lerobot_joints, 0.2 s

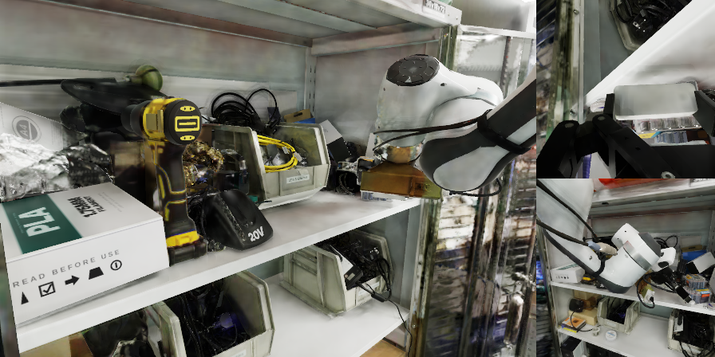R joints 8 13 -17 -111 -56 154 82, 717 -148 354, 52 -49 -69, 70 71 3, 70. Camera 165 446 536, 87 -45 -20, -46 -89 2
{"j1.pos": 7.7, "j2.pos": 13.1, "j3.pos": -17.2, "j4.pos": -111.5, "j5.pos": -56.2, "j6.pos": 154.0, "j7.pos": 82.4, "grip.pos": 79}

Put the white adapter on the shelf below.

{"j1.pos": 8.1, "j2.pos": 11.2, "j3.pos": -16.9, "j4.pos": -112.8, "j5.pos": -56.3, "j6.pos": 152.0, "j7.pos": 81.3, "grip.pos": 34}
